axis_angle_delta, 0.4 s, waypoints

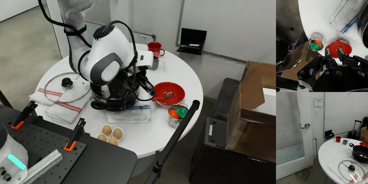R 478 -266 178, 33 -35 -88, 59 80 -10, 23. Camera -128 -437 753, 69 25 -68, 35 -94 1

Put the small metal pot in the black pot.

position: -0.8 -11.2 -4.5; rotation: 0.01 -0.27 -0.96 26.5; gripper: 2.4
